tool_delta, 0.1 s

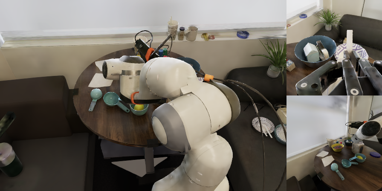R 126 696 877, 81 34 48, 51 0 -86, 11. Camera 897, 0 71 70, 100 0 0

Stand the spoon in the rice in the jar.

R487502500500500500489
